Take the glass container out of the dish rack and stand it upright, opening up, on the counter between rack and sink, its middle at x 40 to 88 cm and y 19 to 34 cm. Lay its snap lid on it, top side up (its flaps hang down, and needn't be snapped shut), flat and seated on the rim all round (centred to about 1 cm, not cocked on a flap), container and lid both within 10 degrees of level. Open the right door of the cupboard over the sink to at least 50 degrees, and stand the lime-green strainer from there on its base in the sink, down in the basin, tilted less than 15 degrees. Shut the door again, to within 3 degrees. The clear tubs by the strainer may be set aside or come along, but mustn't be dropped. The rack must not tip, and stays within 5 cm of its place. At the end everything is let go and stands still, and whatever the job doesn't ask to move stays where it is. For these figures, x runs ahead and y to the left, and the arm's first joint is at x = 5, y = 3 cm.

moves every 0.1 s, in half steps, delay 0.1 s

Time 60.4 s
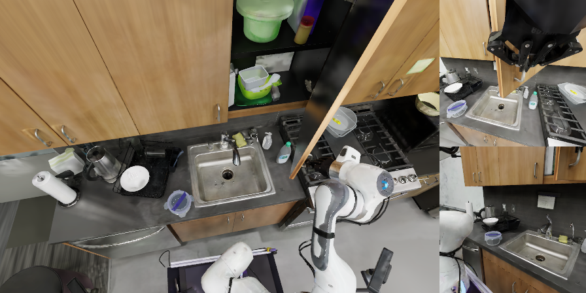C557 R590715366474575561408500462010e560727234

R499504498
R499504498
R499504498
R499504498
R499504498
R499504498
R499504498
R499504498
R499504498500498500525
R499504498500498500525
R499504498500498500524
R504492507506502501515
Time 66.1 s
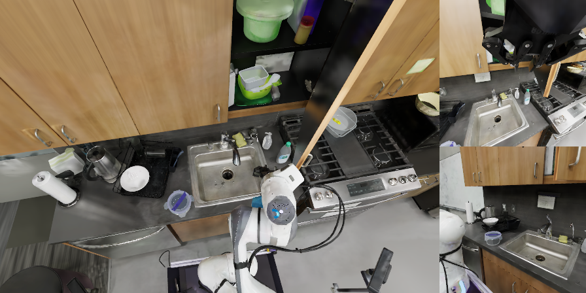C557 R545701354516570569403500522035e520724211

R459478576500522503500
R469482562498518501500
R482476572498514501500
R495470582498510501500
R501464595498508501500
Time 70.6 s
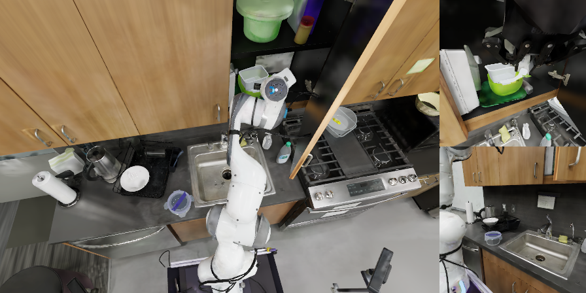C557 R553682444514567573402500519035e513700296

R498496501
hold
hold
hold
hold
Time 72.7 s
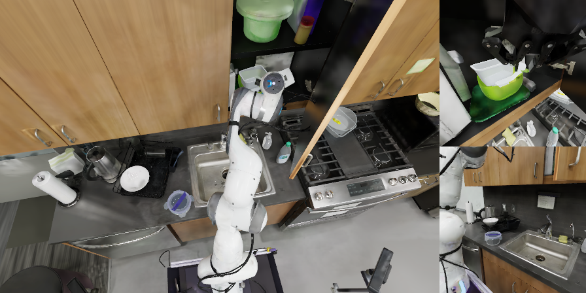C557 R557692456517570569407487535035e513707311

R515506524499514506500
R515506524499514506500
R514506523501512504500
R514506523501512504500
R514504517501510504500
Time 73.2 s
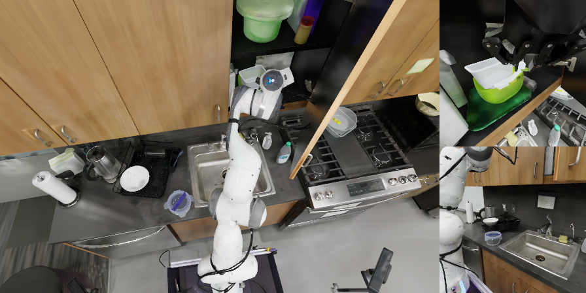C557 R558694459518571568409485539035e513709315

R512500511501508504500
R511496507501508502500
R509496505501506502500
R507496505501506502500
R508498504501506502500
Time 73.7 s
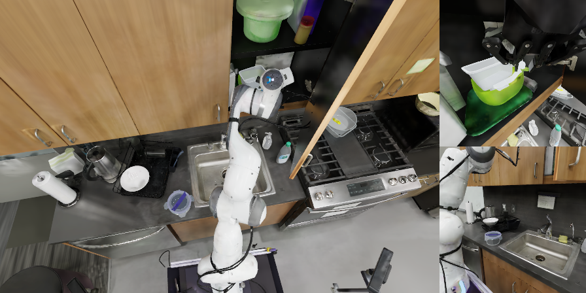C557 R558694460518571568410484541035e514711317

R507498505
R505500503
hold
hold
hold
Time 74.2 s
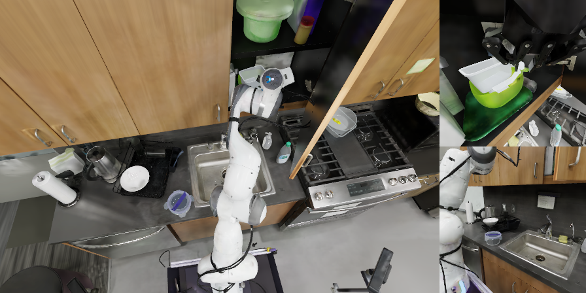C557 R559694461519571568411483542035e514711318

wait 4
R503514510
R507526520498502501500
R507526520
R506528529500502503500
R504526530
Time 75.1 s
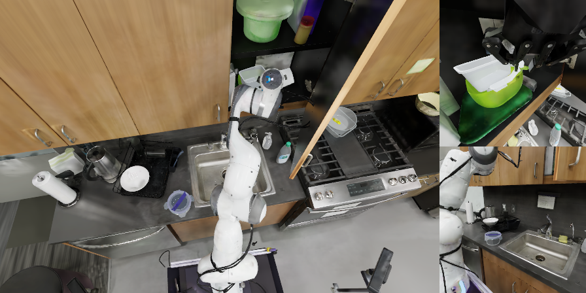C557 R560698462520572567412484544035e515713320

R503522531501502504500
R501514526
R498512523
R497510521
R495510519
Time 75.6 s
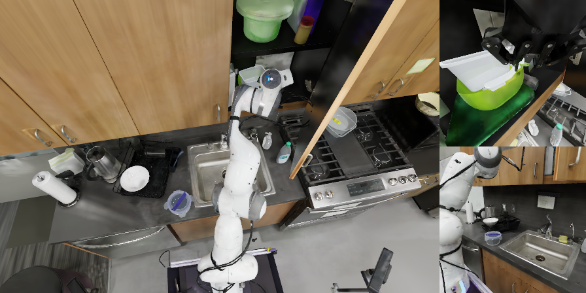C557 R562702466521572566413484546035e516716324

R497510518
R498512520502498506500
R497512521502500506500
R494508518
R493504514
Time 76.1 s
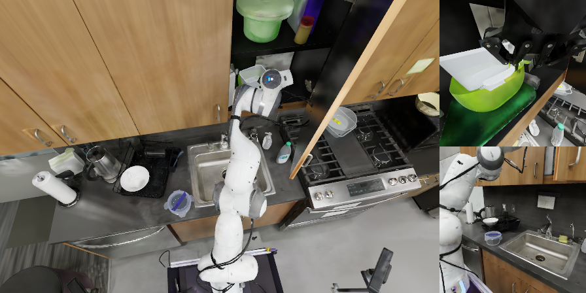C557 R563704468521573565413483546035e517718325

R491500510
R488498507
R489496506
R489496506
R491498505
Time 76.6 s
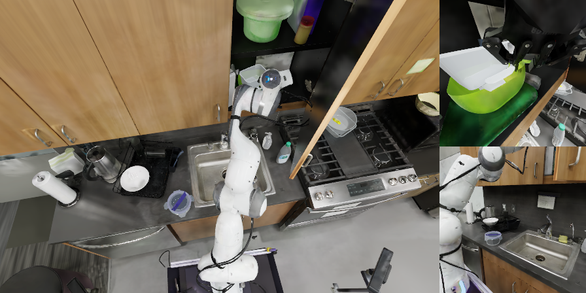C557 R562704469520572566413482546035e517719326

R495500504
R497500503
hold
hold
hold
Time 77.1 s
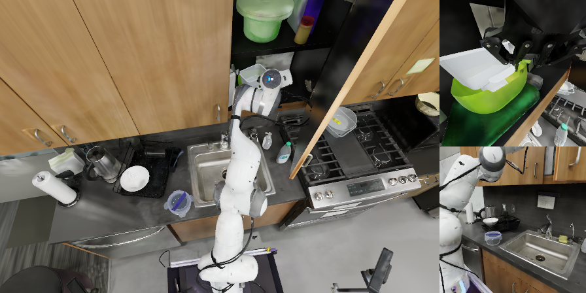C557 R561704469519572566413481546035e517719327

hold
R500500500500498500465
R500500500500498500465
R500500500500500500468
R502500499500500497477
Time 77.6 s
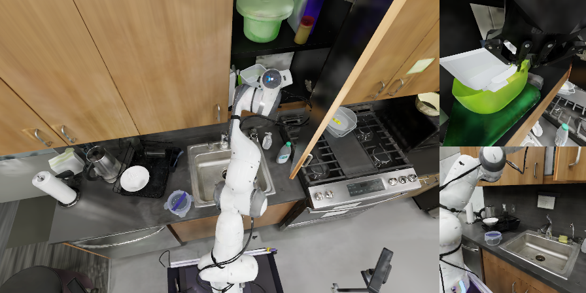C557 R561704469518572567413480545011e517719327

R503500500500500497487
R504502499500500497493
R504502499500500497493
R504502499500500497493
hold
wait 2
